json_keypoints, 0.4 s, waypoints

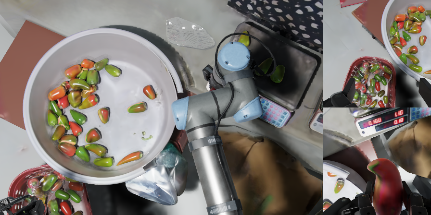R 500 -396 368, -1 0 -100, -92 -38 1, 42. L 380 266 479, 49 1 -87, -1 -100 -1, 88. Camera 245 -100 1609, 21 -8 -97, -37 -93 0
{"right": {"points": [501.5, -395.7, 487.5, 529.0, -384.0, 367.2, 471.6, -407.7, 367.8]}, "left": {"points": [321.4, 265.6, 583.4, 379.8, 212.5, 478.2, 380.8, 320.1, 479.5]}}

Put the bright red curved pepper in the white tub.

{"right": {"points": [560.6, -317.0, 407.4, 570.2, -312.6, 287.3, 550.2, -321.9, 287.4]}}
